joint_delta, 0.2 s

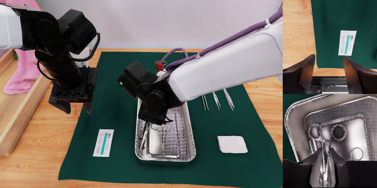R joints 52 109 62 -18 31 61, 298 -28 25, 62 -3 -78, -24 -96 -15, 17. L joints -30 87 65 -53 -9 -28, 255 168 116, 30 0 -95, -1 -100 0, 56. Camera -69 -10 494, 71 2 -70, 2 -100 -1

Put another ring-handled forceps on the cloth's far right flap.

R502434572386505504483 L500500500500500500501
